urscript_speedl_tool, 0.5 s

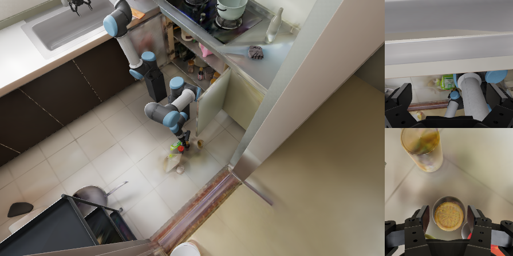R -46 1764 738, 34 94 -7, -22 0 -98, 46. L -780 990 1447, 34 89 -31, 77 -8 63, 85. Camera 1486, 0 89 45, 100 0 0

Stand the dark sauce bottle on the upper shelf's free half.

speedl(in_tool([0.000, 0.001, 0.001, 0.00, 0.00, 0.00]), a=5) # right
rq_move(238) # right
speedl(in_tool([0.000, 0.000, 0.000, 0.00, 0.00, 0.00]), a=5) # left
rq_move(0) # left
